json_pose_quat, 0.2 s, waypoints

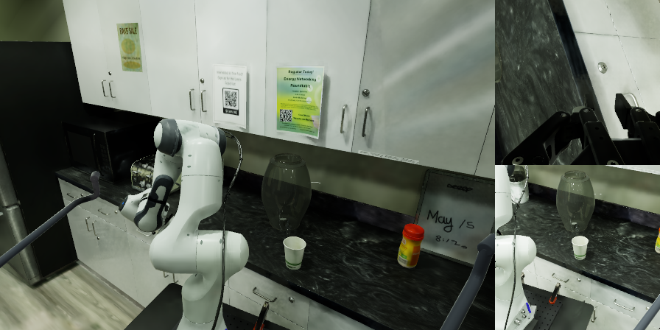R 369 309 39, 52 -50 -69, -56 42 -72, 30. Camera -542 -394 841, 84 40 -36, 43 -90 0
{"arm": {"position": [0.369, 0.309, 0.039], "rotation": [0.137, -0.397, 0.831, -0.366], "gripper": 0.030}}

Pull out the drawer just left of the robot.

{"arm": {"position": [0.379, 0.338, -0.004], "rotation": [0.192, -0.440, 0.790, -0.382], "gripper": 0.031}}
